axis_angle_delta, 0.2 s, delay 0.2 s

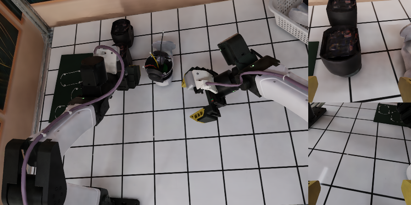R 299 60 124, -22 86 -46, 96 27 3, 89. L 419 287 97, 80 -4 -61, -4 -100 1, 87. Camera -10 -20 877, 36 22 -91, 8 -98 -20

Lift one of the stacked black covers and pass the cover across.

right position: -1.8 -1.1 1.8; rotation: 0.38 0.43 0.82 6.0; gripper: 9.0
left position: 0.5 1.9 1.7; rotation: 0.07 -0.75 0.66 9.6; gripper: 9.2
